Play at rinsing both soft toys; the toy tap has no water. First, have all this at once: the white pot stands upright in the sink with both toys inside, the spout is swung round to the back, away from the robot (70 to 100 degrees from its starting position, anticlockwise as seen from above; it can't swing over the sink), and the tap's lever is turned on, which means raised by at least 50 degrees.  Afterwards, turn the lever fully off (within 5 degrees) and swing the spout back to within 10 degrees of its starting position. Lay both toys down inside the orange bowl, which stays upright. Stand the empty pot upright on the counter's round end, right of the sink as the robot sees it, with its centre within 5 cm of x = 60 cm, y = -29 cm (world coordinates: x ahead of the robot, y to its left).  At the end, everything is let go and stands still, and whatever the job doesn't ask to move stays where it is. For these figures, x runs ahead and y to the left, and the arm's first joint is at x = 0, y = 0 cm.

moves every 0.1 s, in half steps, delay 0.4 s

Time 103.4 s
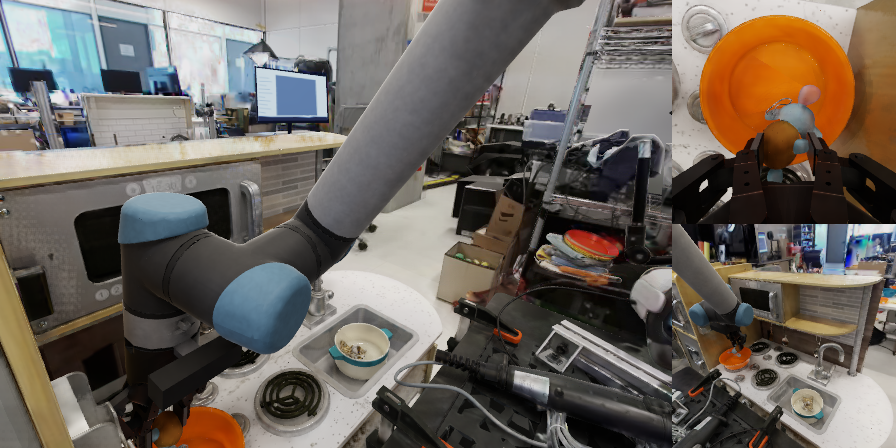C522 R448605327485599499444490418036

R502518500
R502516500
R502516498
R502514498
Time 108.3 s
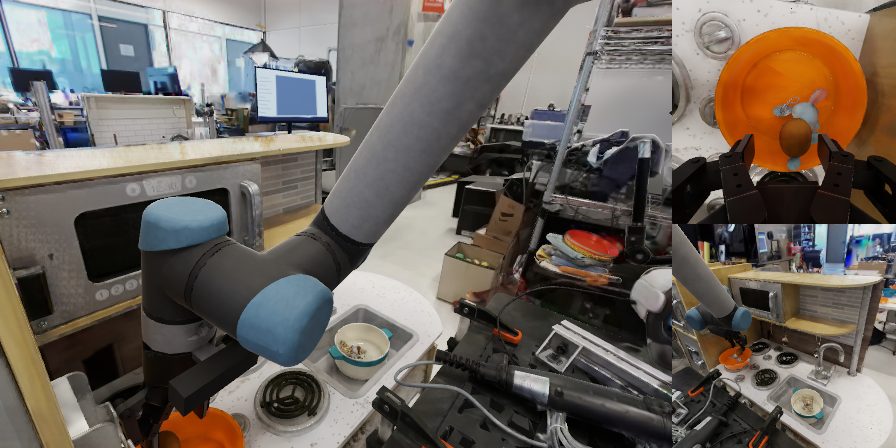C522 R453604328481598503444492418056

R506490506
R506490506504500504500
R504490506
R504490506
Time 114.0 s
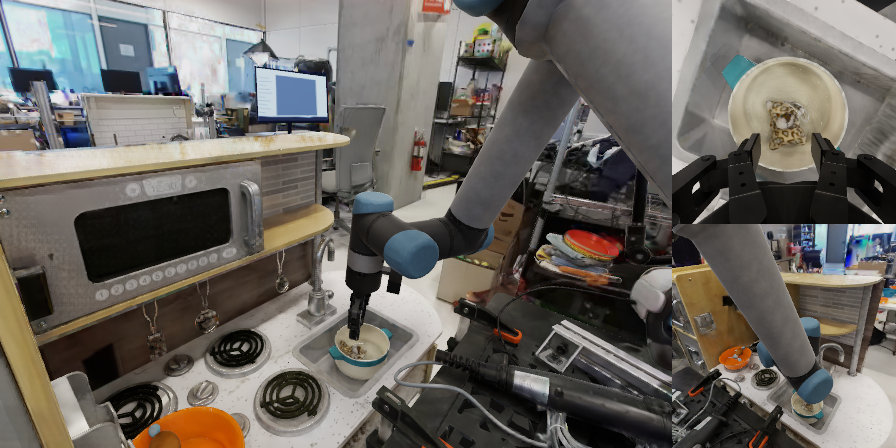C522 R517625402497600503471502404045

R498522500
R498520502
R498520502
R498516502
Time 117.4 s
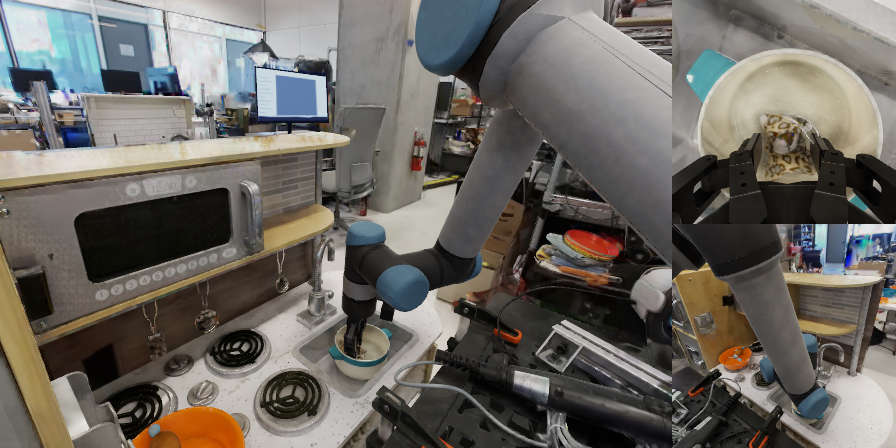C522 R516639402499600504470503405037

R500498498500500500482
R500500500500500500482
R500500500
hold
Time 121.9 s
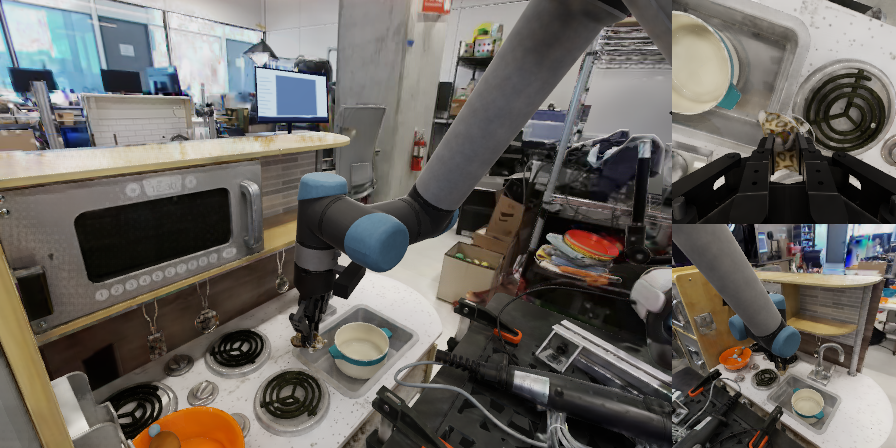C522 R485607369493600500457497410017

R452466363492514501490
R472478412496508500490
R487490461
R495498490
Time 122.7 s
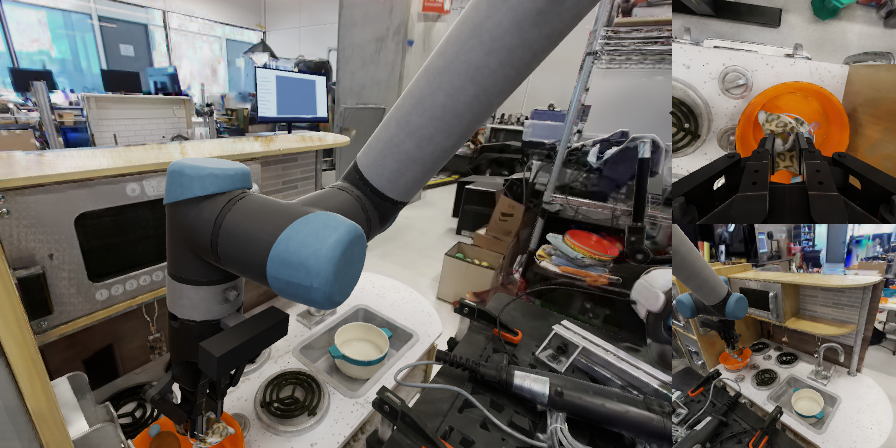C522 R464596323491599492444488418017

R496524498
R496534498
R496530498
R498530498
R498528496
R498530496
R498530496
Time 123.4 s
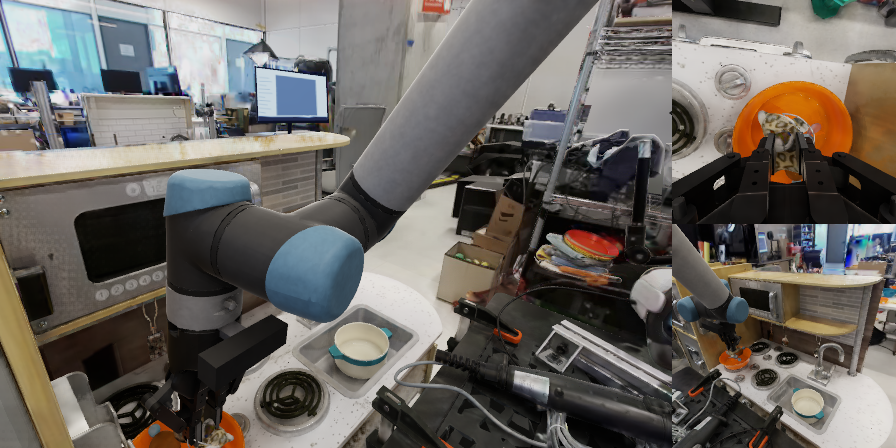C522 R463600323490599492444488418017

R496528498
R496526496
R498522498
R498522496
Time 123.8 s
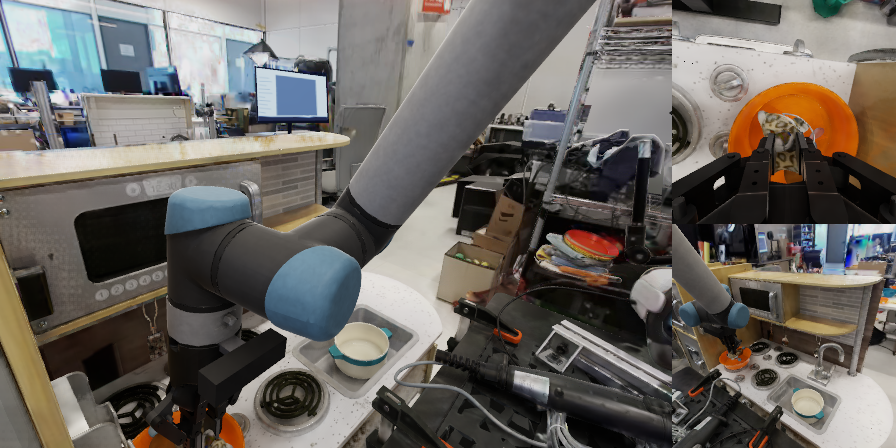C522 R463603322490599493444488418017

R498520498
R498516498
R500514498
R500514498
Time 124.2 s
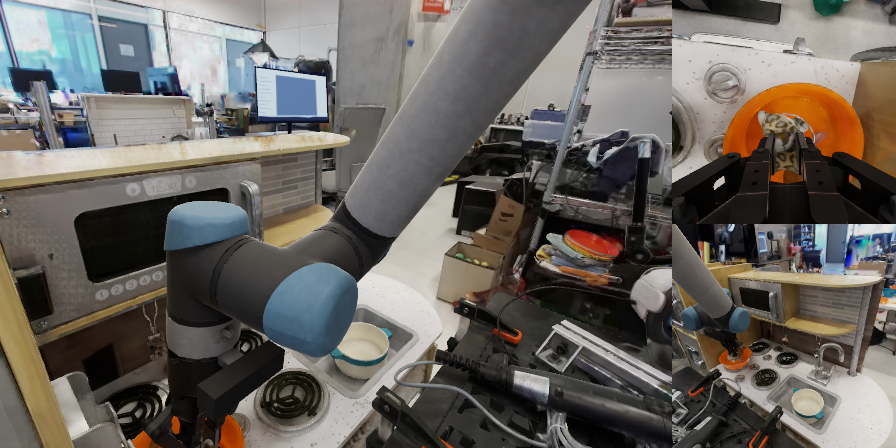C522 R462607322490599492444488418017

R500516498
R500516500
R498514498
R498512498
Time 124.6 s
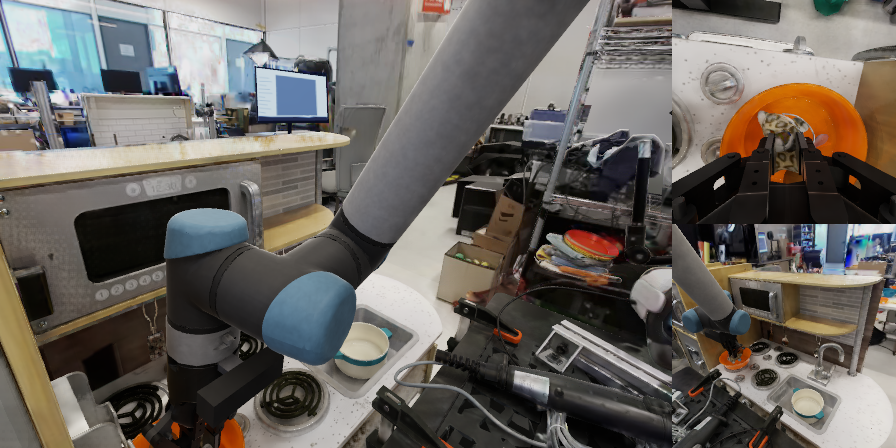C522 R462609322490599492444488418017

R498512498
R500512500
R500512500
R500510500
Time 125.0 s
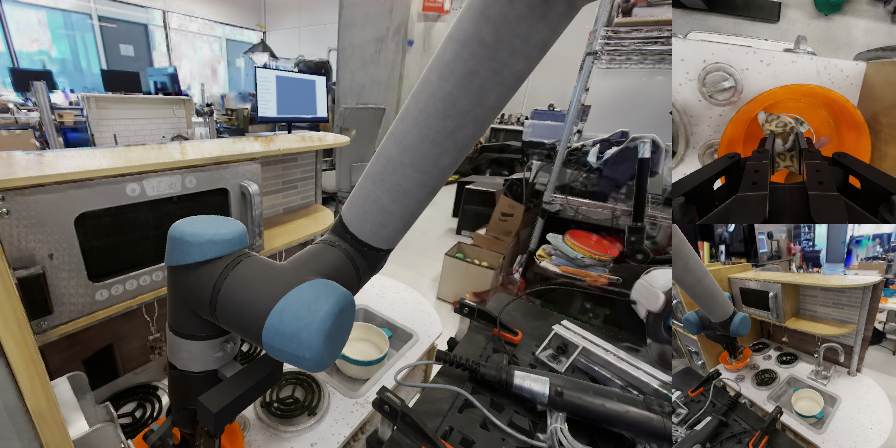C522 R462610322490599492444488418017

R500510498
R500512498
R500512498
R500512500
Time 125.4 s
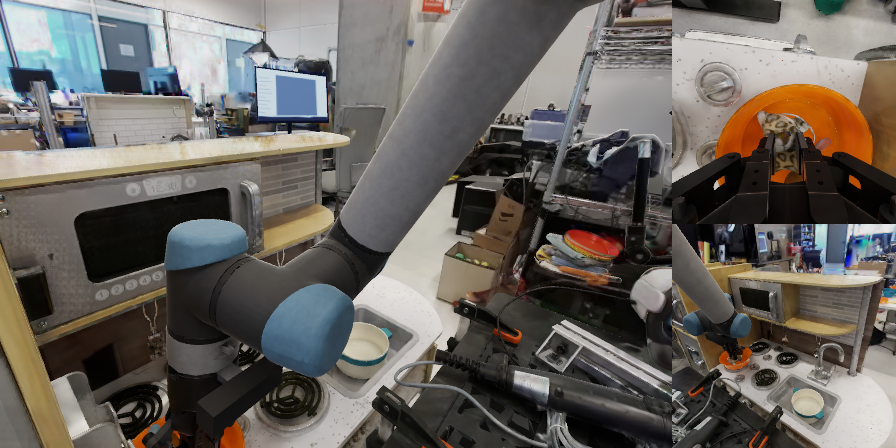C522 R462612322490599492444488418017

R500510500
R500510500
R500510498
R500510500
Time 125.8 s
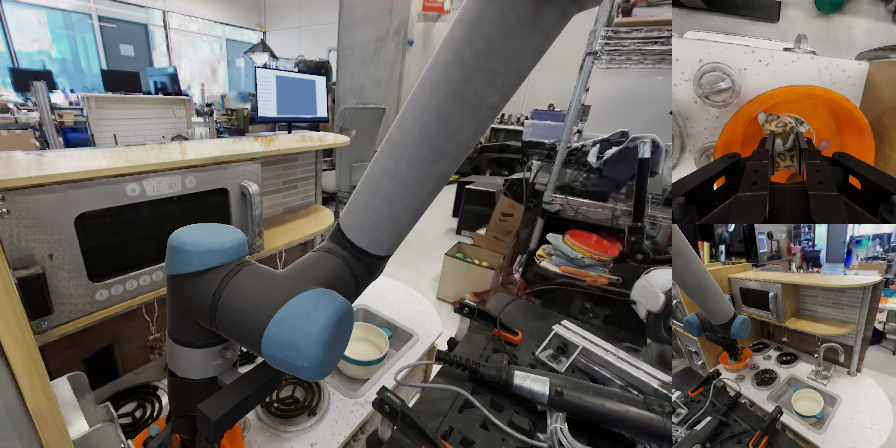C522 R462613322490599492444488418017

R500508500
R500506500
R500506500
R500506500
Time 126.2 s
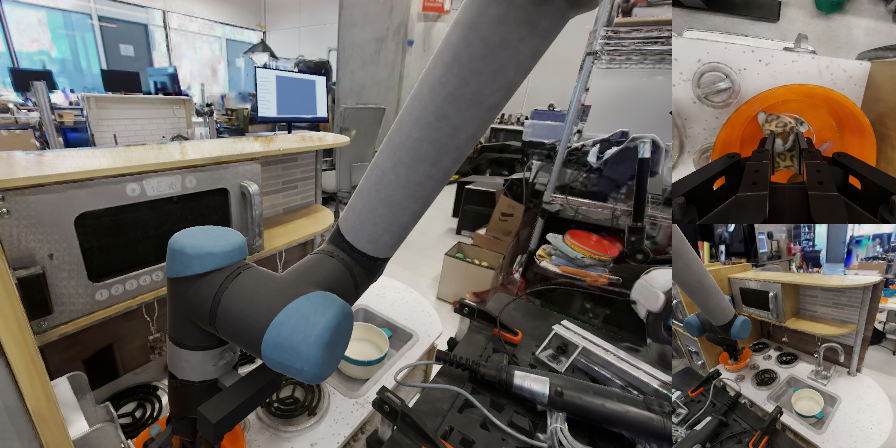C522 R462613322490599492444488418017

hold
hold
hold
hold
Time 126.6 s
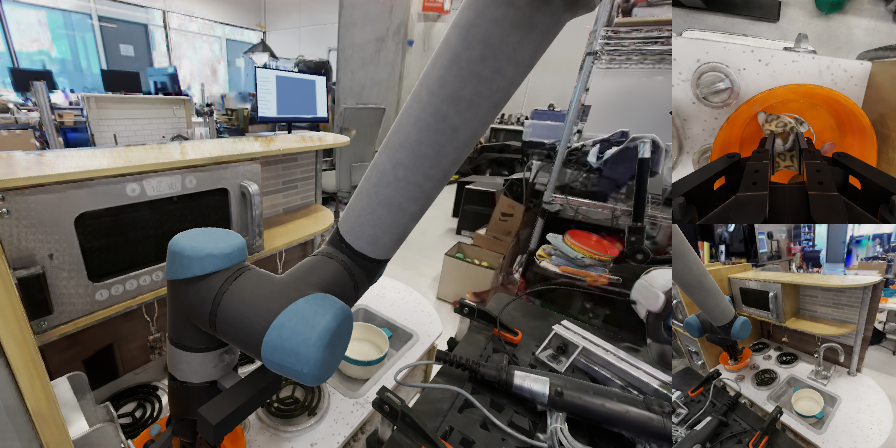C522 R462614322490599492444488418017

R500500500500500502529
R500500500500500502529
R500500500500500500529
R500500500500500500520
R500500500500500500509
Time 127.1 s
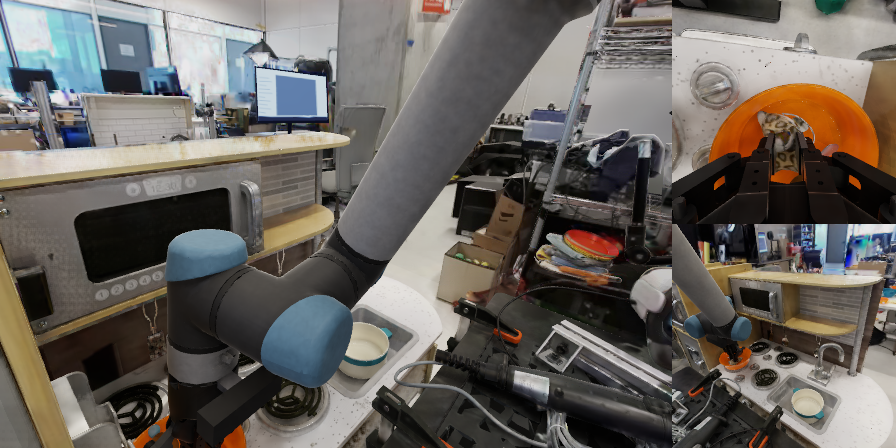C522 R462614322490599492444488418017

hold
hold
hold
hold
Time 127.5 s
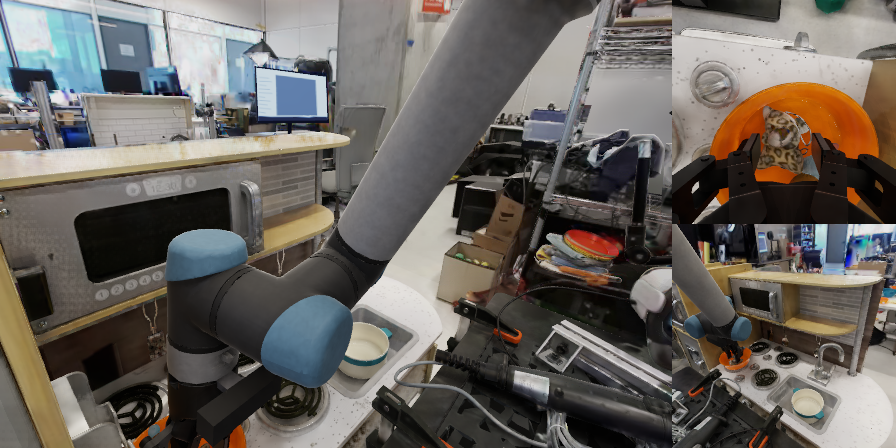C522 R461614322490599493444488418046

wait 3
R502488500
R504476502
R504472502
R502470504
R502466502
R502460504
R502460504
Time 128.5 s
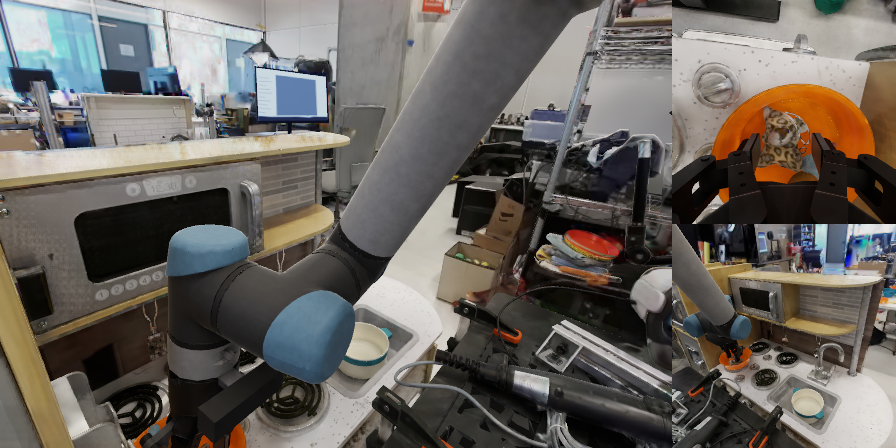C522 R462612322490599492444488418046

R500472504
R500472502
R500468502
R502464504
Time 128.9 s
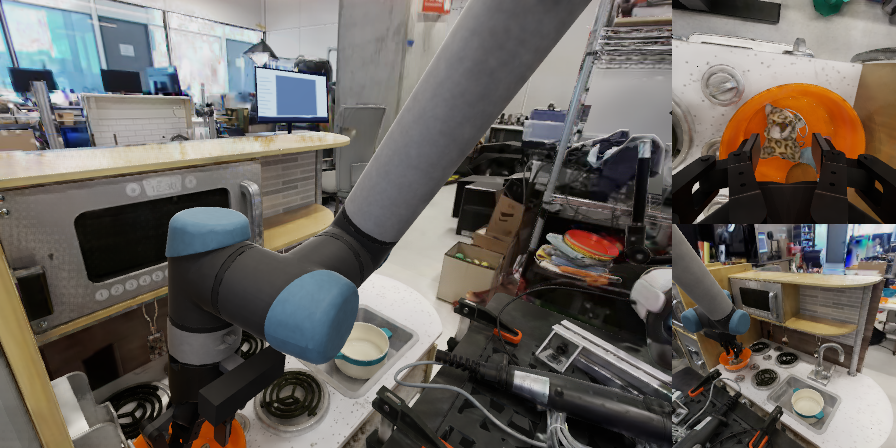C522 R463607322490599492444488418046

R500476502
R500488502
R498494500
R498494502
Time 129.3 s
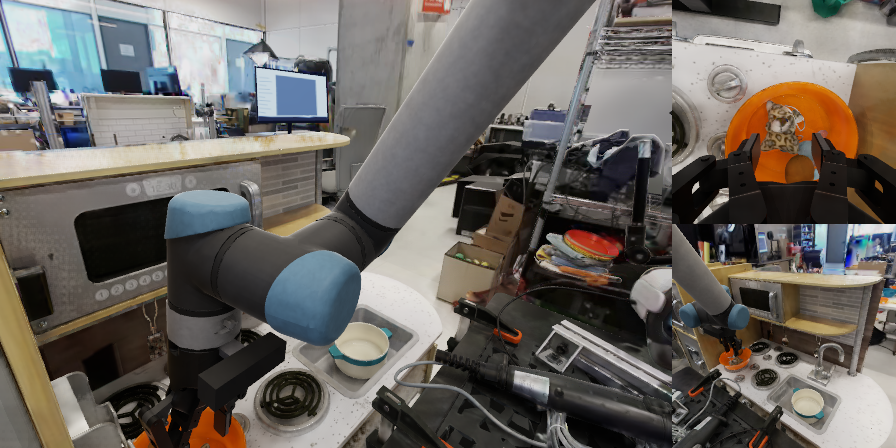C522 R463602322490599492444488418046

R498494500
R498494500
R498496500
hold
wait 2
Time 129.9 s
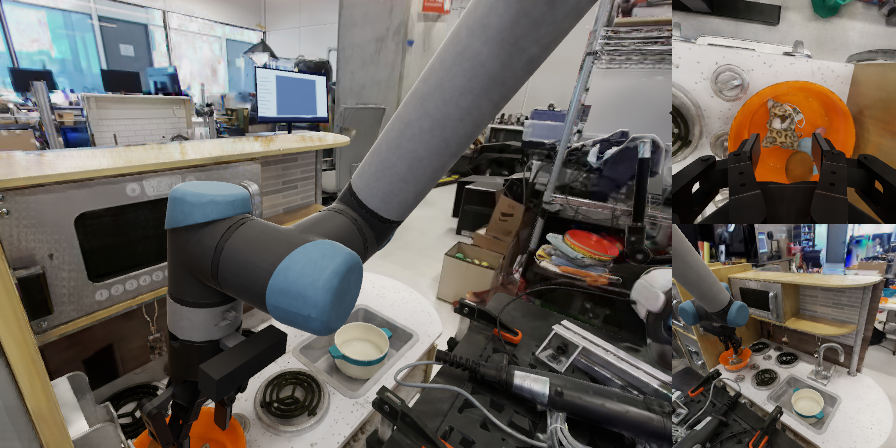C522 R463601322490599492444488418046

R505500508
R514508531502494500500
R529516566504490500500
R547528599506486498500
R567536622506484496500
R586546638508480495500
R602548645508476495500
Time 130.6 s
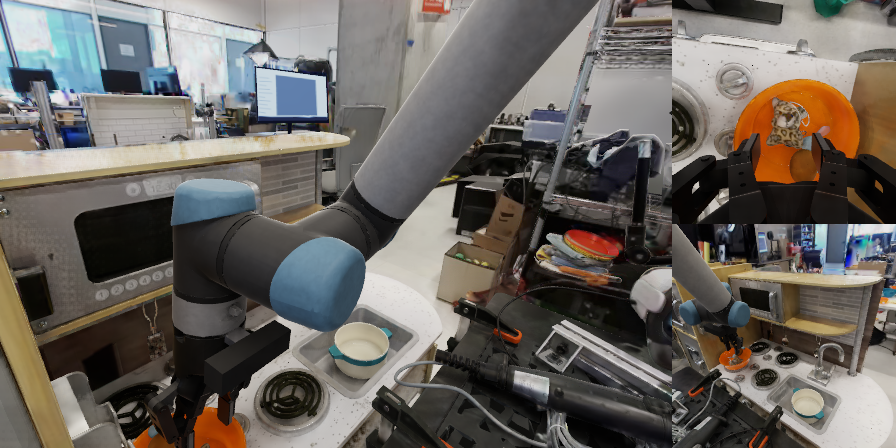C522 R465602327490599493446489416046

R616552646508476493500
R626550638505476492500
R629550627503476492500
R628546611503476492500
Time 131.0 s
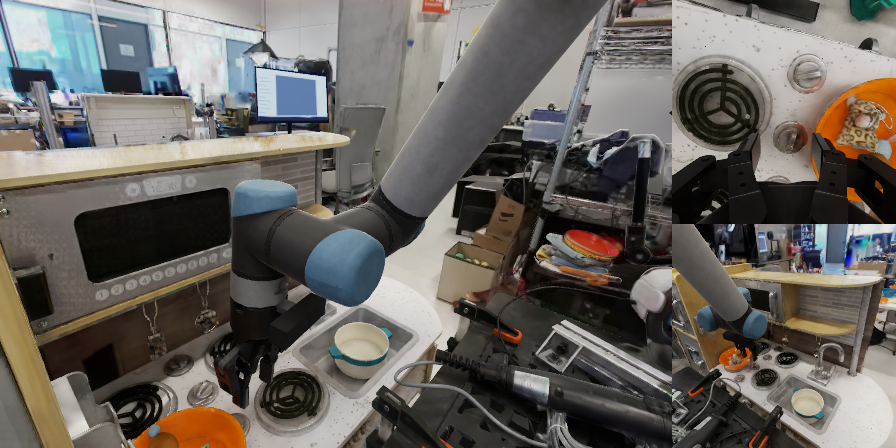C522 R478608351492600497456494410046

R619542592501478492500
R605536571502482494500
R582530550500488496500
R554522530500492496500
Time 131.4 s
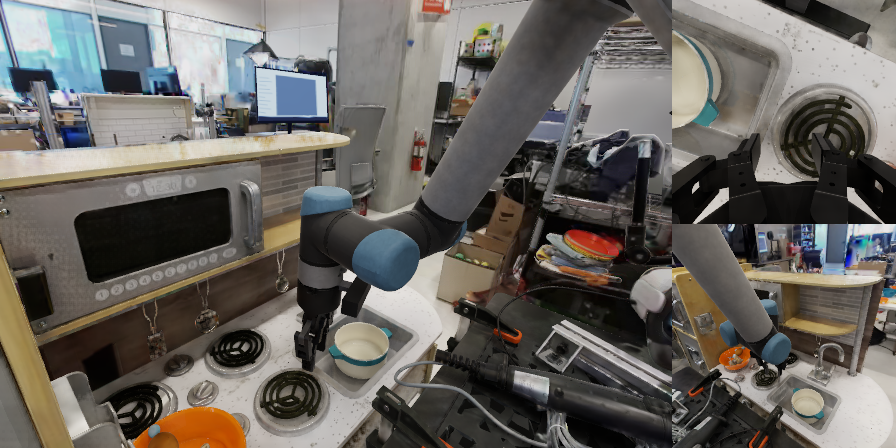C522 R497614372496600499468498405046

R525514512
R510510499
R504508498
R504508498
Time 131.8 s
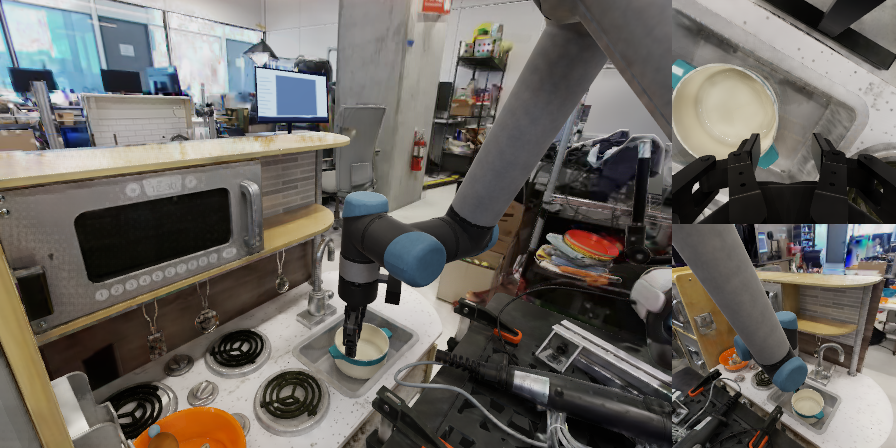C522 R515619386499600500479500402046

R502506498
R502506498
R502504498
hold
hold
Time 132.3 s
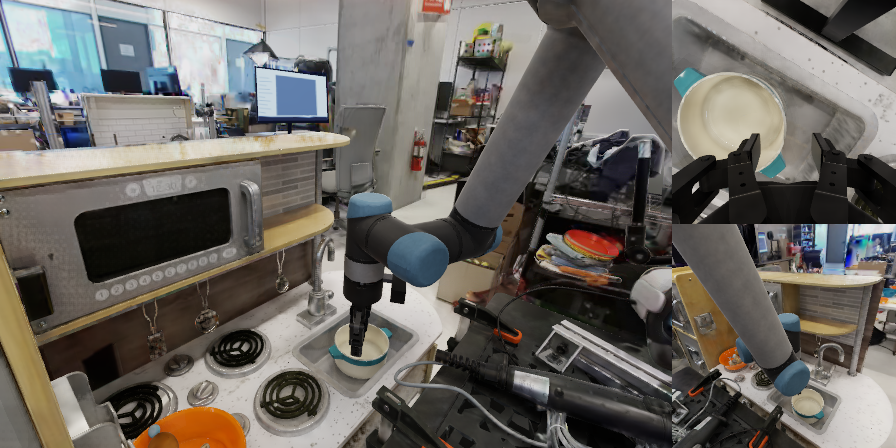C522 R516620386500600500479500402046

hold
R500510502500500500484
R500518502500498500484
R500524504500498500485
R502522504
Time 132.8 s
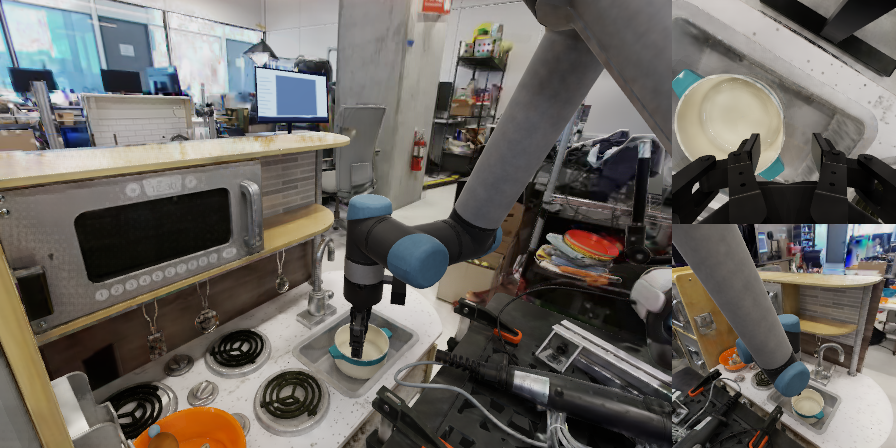C522 R516620386500600500480500402046

R502520504
R500516502500498502500
R500512502
R500512504
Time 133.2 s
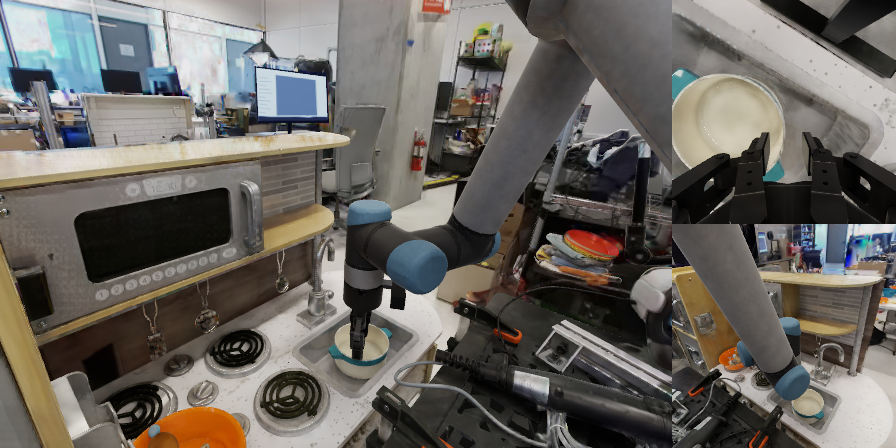C522 R517624386501600500480500402030

R500512502
R498512502
R498510500
R498510502
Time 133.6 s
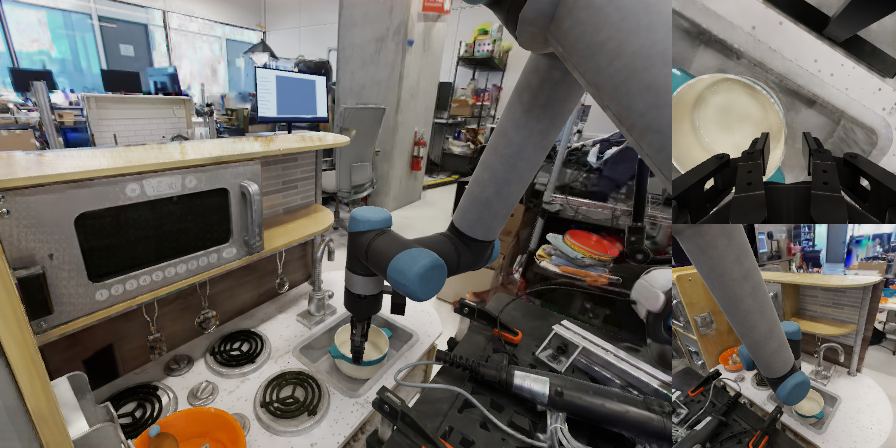C522 R517626386500600500481500402030

R500508500
R498506502
R500506500
R498506500
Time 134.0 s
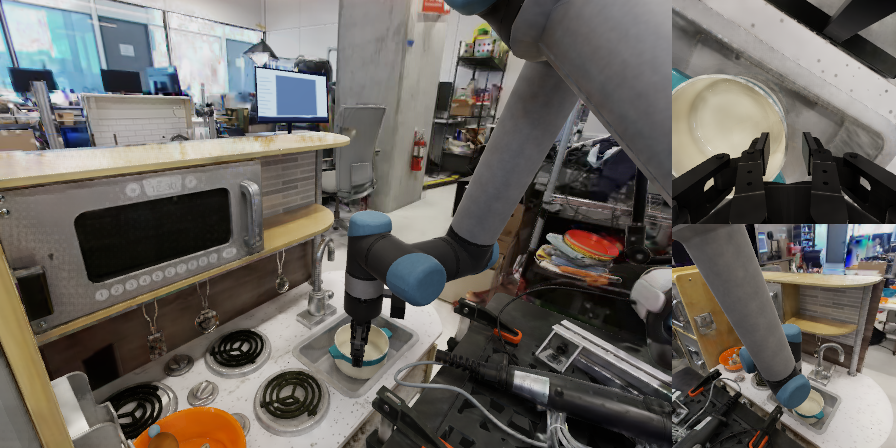C522 R517629386500600500481500402030

R500506500
R500506500
R500506500
R498506500
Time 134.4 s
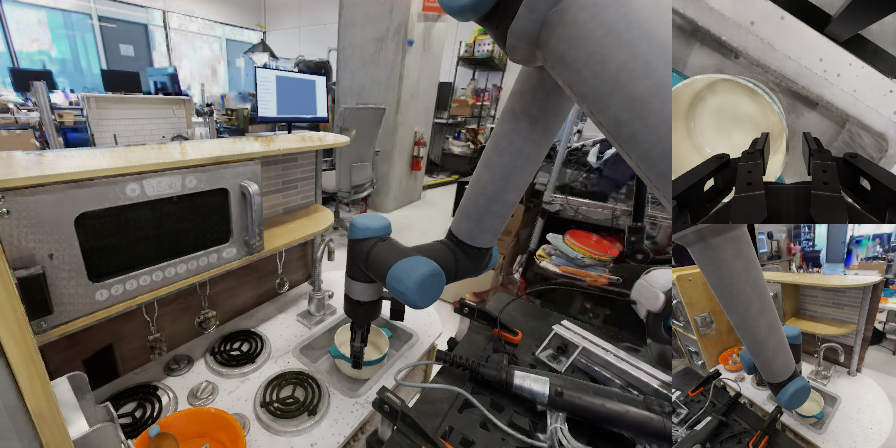C522 R517630386500600500481500402030

R498504502
R498504502
R498504500
R498506500
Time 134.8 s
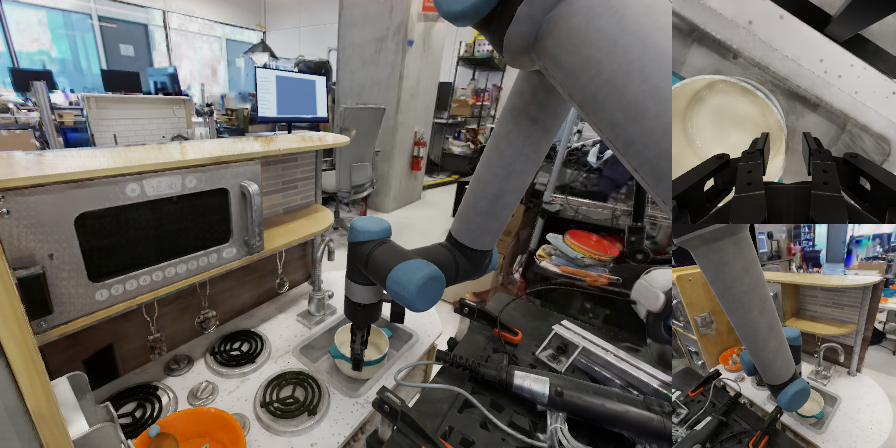C522 R517631386500600500481500402030

R498506500
R498504502
hold
hold
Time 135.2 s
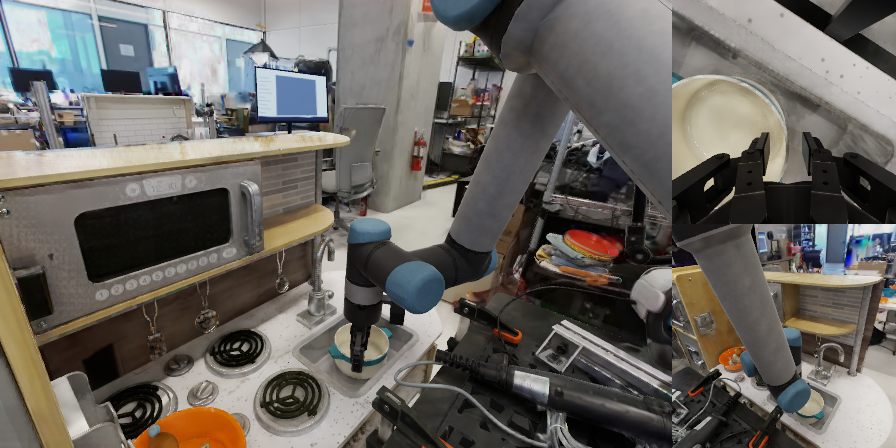C522 R517632386500600500481500402030

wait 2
R500500500500500500470
R500500500500500500470
R500500500500500500471
R500500500500500500485
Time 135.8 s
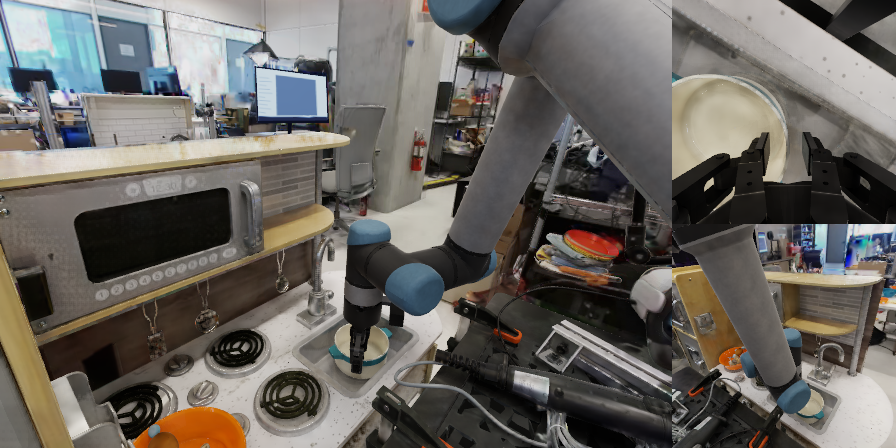C522 R517633387500600500481500402030

R500500498500500500495
R500500498500500500495
R500500498500500500495
hold
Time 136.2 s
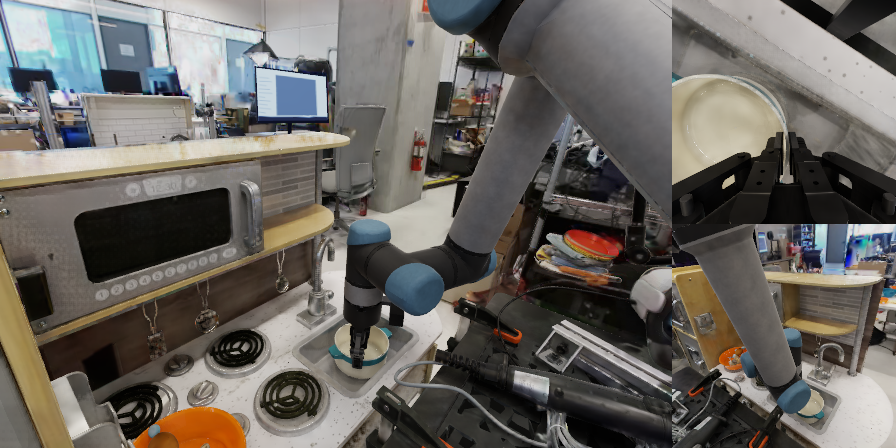C522 R517632387500600500481500402005

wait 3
R500488500
R500476500
R500466500
R500466500
R500464502
R498462502
R498460504
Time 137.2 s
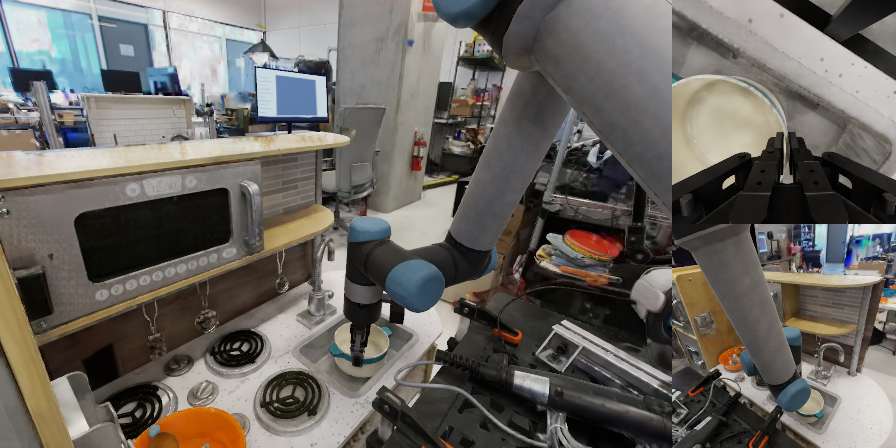C522 R517630386500600499481499402005

R498460504
R498460504
R498460504
R498466504
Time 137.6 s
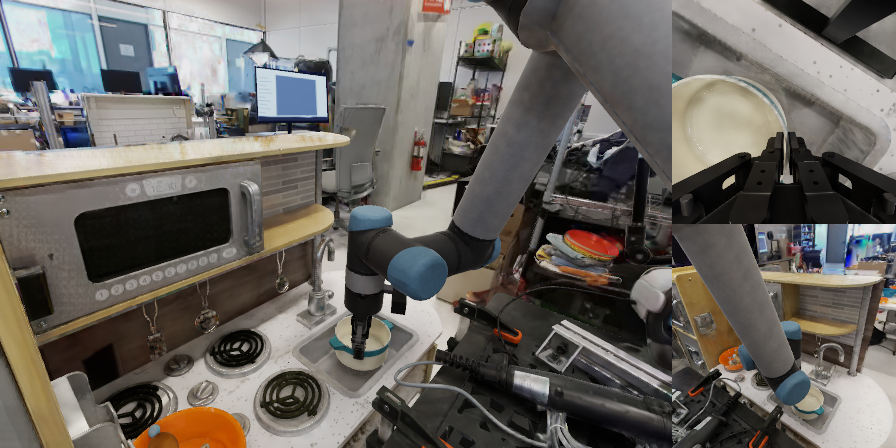C522 R517625386500600499481499402005

R498466504
R500464504
R500460504
R500462504
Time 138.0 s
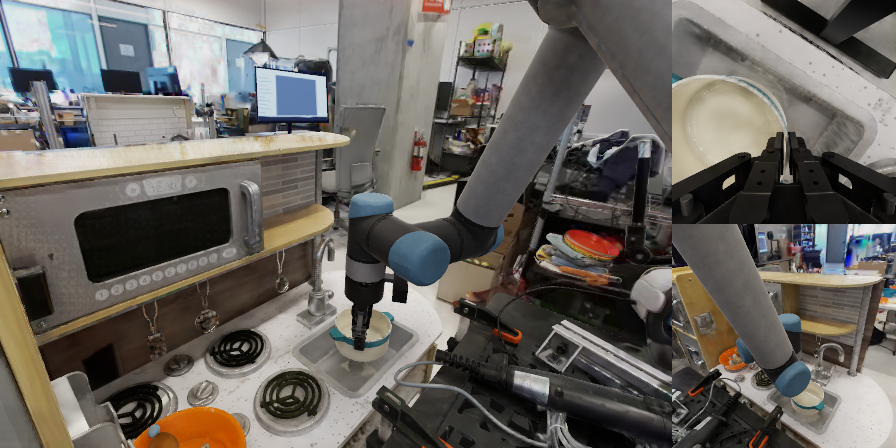C522 R517619386500600499481499402005

R498474504
R498484504
R498492502
R498492504
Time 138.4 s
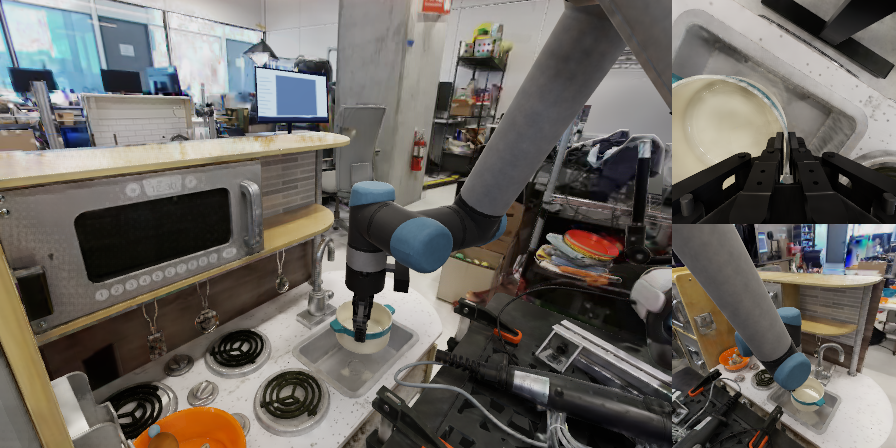C522 R517614386500600499481499402005

R498494504
R500496504
R500496502
hold
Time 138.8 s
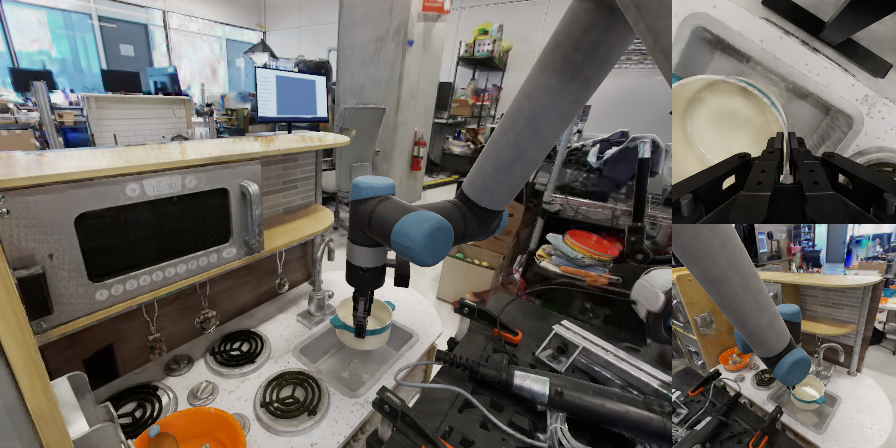C522 R517612386500600499481499402005

hold
hold
hold
R524500550
R589496658500502500495
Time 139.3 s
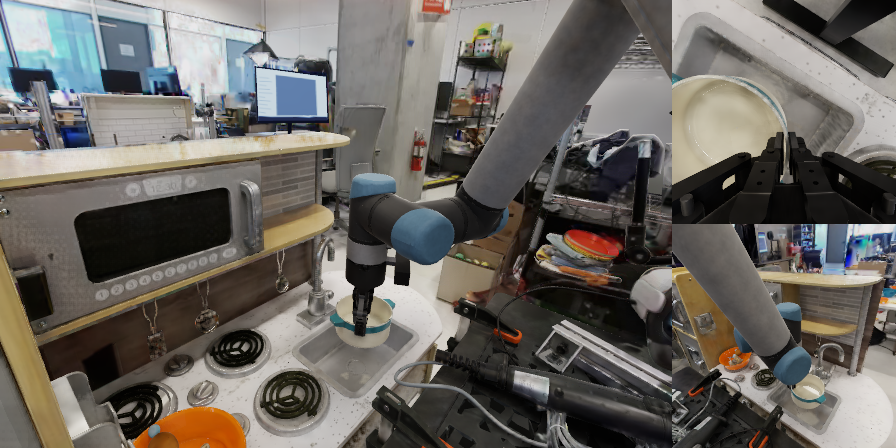C522 R517611387500600500481500402005

R664492751500506500495
R633496687
R605498621
R541504541
R532504534
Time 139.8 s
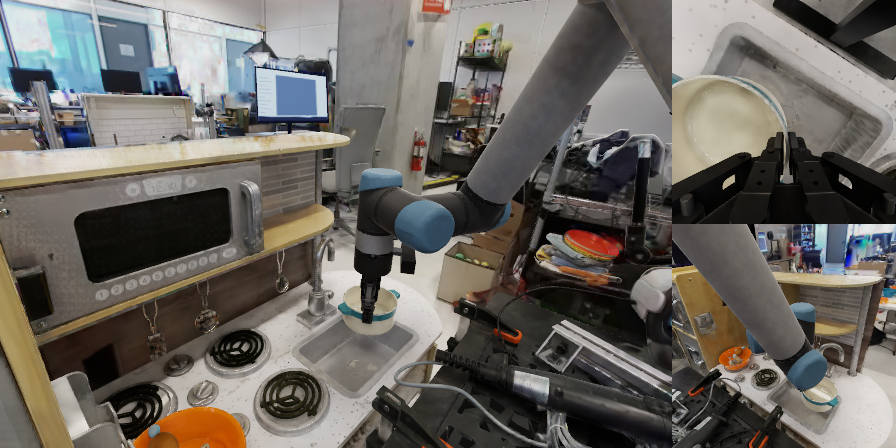C522 R530610410500600500480500402005

R500508498
R500506498
R502506498
R500504498
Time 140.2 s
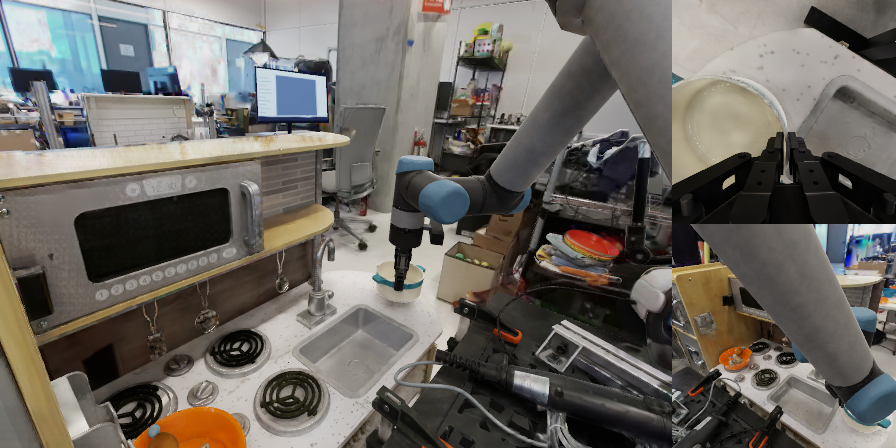C522 R543609425500600500479500402005

hold
hold
hold
hold
R502504502
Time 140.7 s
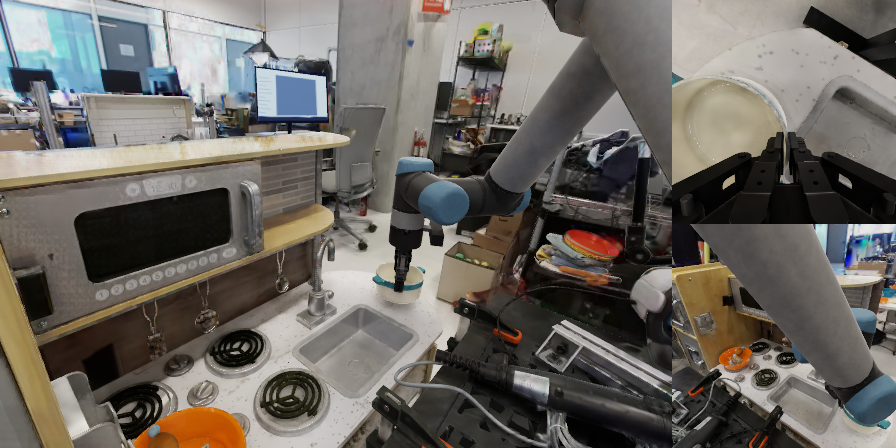C522 R543610425500600500479500402005

R502508502
R504512502
R502510502
R504508504
R502508502
R502506502
R502506502
R502504502
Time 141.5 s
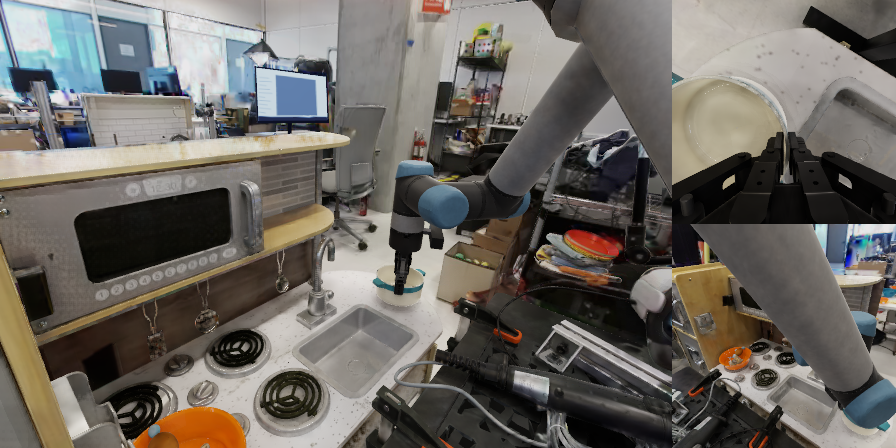C522 R543612425500600500479499402005

R500506502
R500504502
R500506502
R500504502
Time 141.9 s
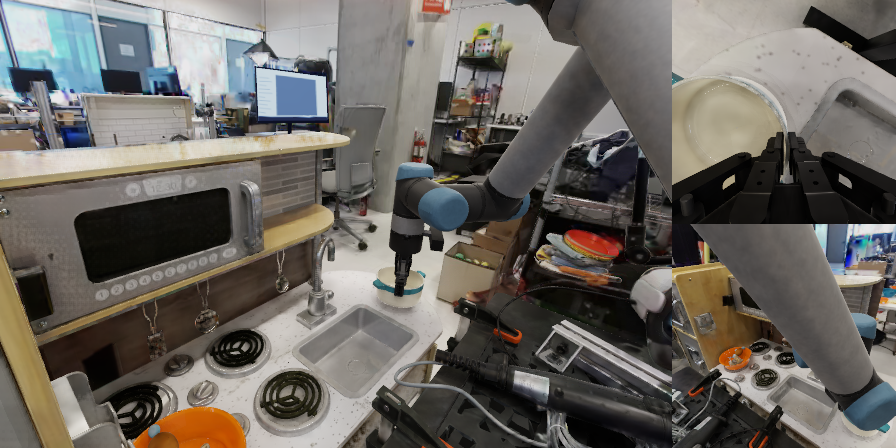C522 R543613425500600500479499402005

R500506502
R500504502
R500504502
R500504502
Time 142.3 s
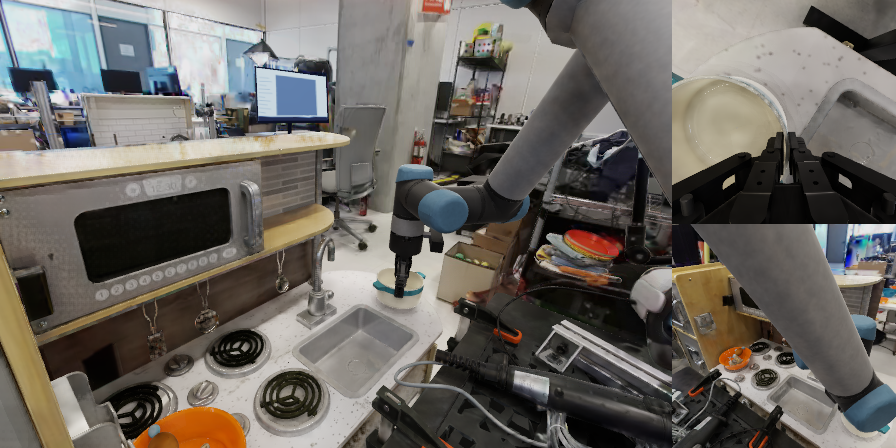C522 R543614425500600499479499402005

R500506502
R500504502
hold
hold
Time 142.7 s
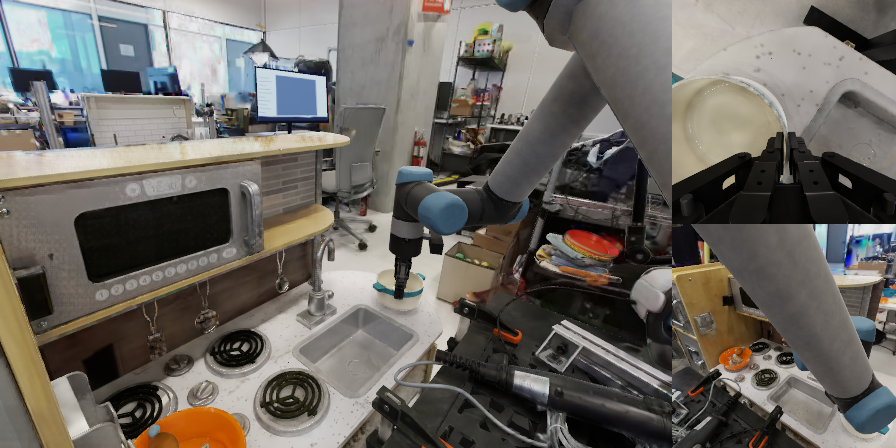C522 R543615425500600499479499402005

hold
hold
R500500502500500500540
R500500502500500500540
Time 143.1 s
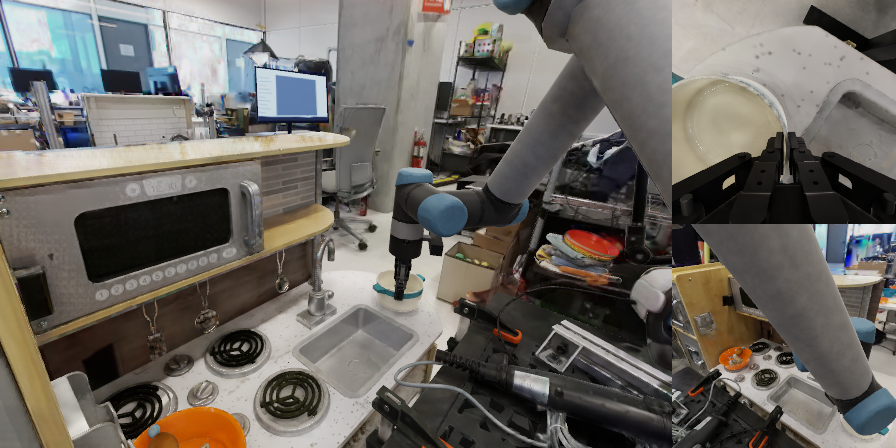C522 R543615425500600500479500402005

R500500502500500500540
R502500500500500500540
R502500500500500500532
R500500500500500500521
R500500498500500500509
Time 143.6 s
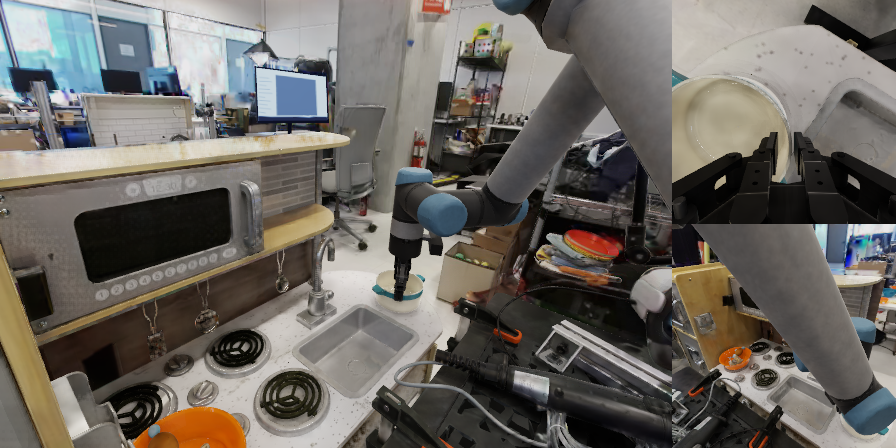C522 R543615425500600500479500402027

hold
hold
hold
hold
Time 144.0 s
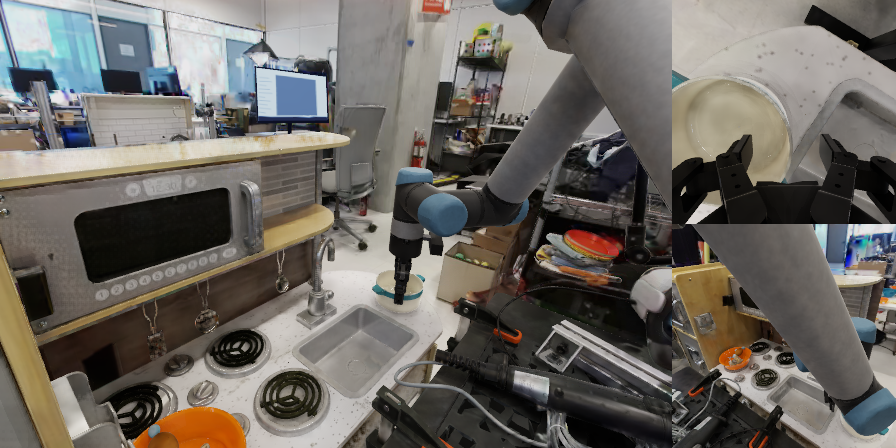C522 R544615425500600500479500402059

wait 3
R500486500
R500474500
R500466500
R500472500
R500472500
R500468500
R500464500
R500462500
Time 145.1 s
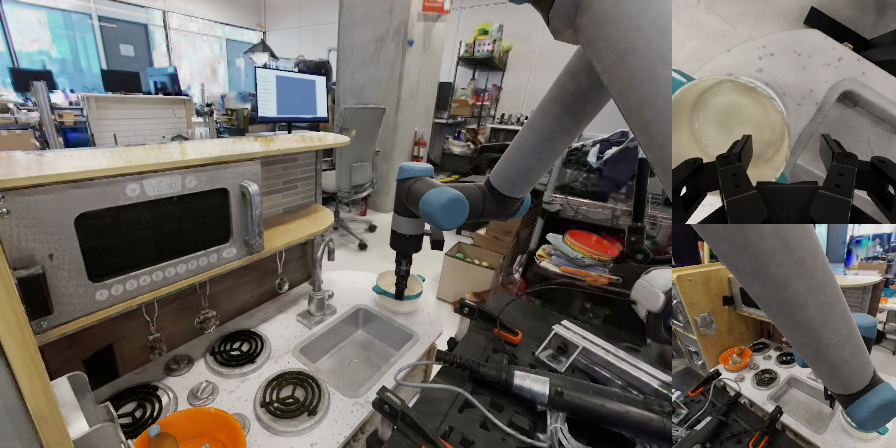C522 R544611425500600500479500402059

R500462500
R500466500
R500468500
R500466500
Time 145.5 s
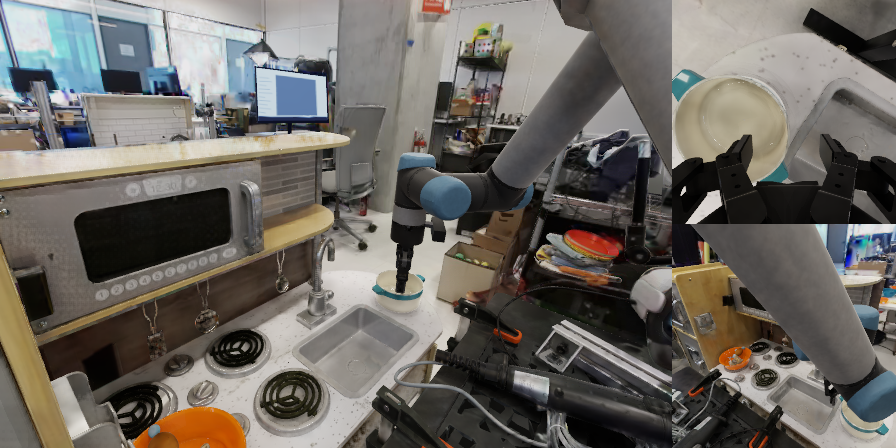C522 R544606425500600500479500402059

R500462500
R500470502
R500482502
R498492502
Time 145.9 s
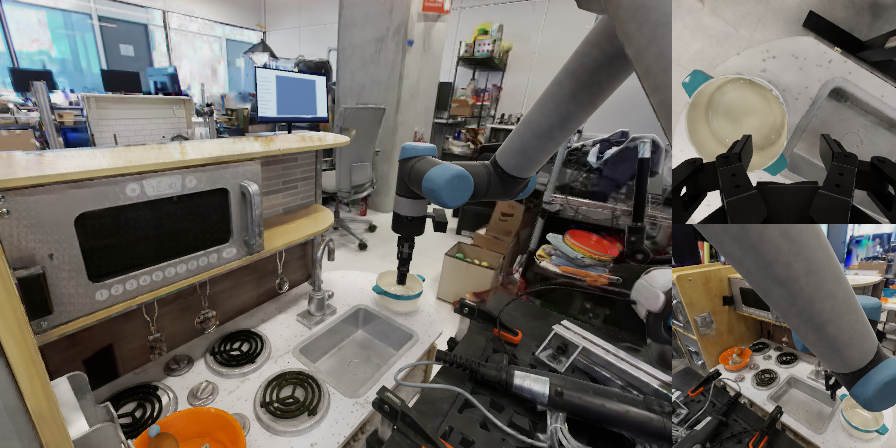C522 R544600425500600500479500402059

R498494502
R500494502
R500494502
R500496502
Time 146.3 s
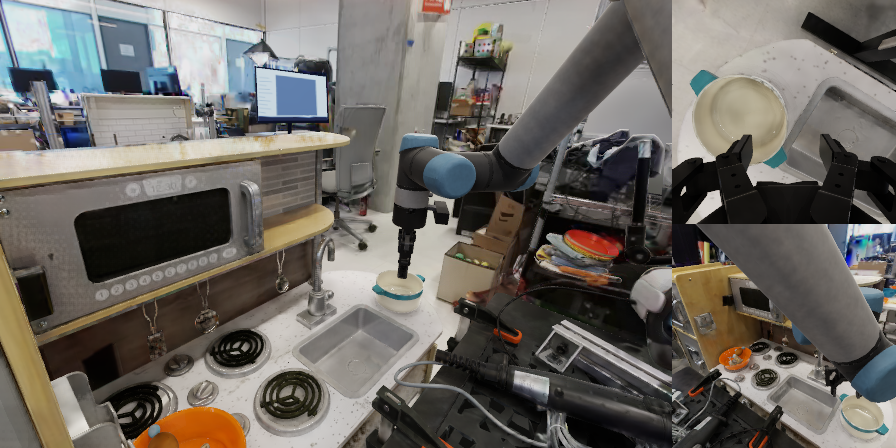C522 R544597425500600500479499402059

hold
hold
hold
hold
hold
